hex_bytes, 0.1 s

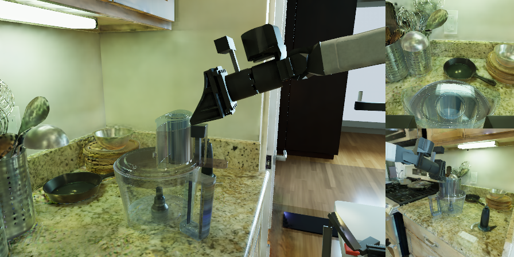R 9 132 619, -91 33 25, 26 0 96, 19. Camera 378, 0 24 97, 100 0 0

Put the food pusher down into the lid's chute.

7ED7F480B81B7EE80339F
